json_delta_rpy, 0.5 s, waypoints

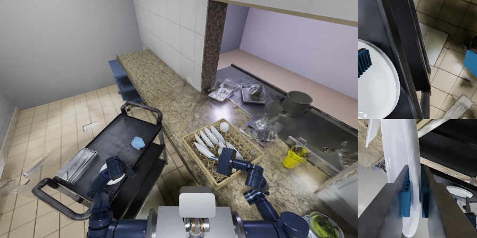R 427 -145 275, 54 61 -58, -84 36 -41, 8. L 395 426 157, 28 -2 -96, -62 -77 -16, 92. Camera -94 40 1181, 70 3 -71, 1 -100 -3

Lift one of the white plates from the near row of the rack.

{"right": {"position": {"x": 5.0, "y": 67.1, "z": 3.9}, "rotation": {"roll": -23.1, "pitch": -17.3, "yaw": 26.9}, "grip": 0.00}, "left": {"position": {"x": -0.1, "y": -0.1, "z": -0.1}, "rotation": {"roll": 0.0, "pitch": 0.1, "yaw": -0.1}}}
